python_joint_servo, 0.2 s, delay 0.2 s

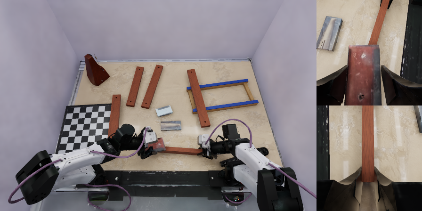R joints 5 56 10 -27 -55 -72, 123 -172 27, 9 84 -54, 100 -9 3, 20. L joints -50 61 16 12 23 15, 141 46 83, 20 -85 -48, -98 -22 -1, 62. Camera -159 -1 963, 51 2 -86, 0 -100 -3
right.servo_j([0.086, 0.979, 0.181, -0.472, -0.965, -1.256])
right.gripper.move(0.020)
left.servo_j([-0.875, 1.057, 0.286, 0.215, 0.409, 0.263])
left.gripper.move(0.062)

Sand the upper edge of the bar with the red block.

right.servo_j([0.086, 0.979, 0.181, -0.473, -0.965, -1.256])
right.gripper.move(0.000)
left.servo_j([-0.865, 1.176, 0.203, 0.424, 0.412, 0.261])
left.gripper.move(0.022)
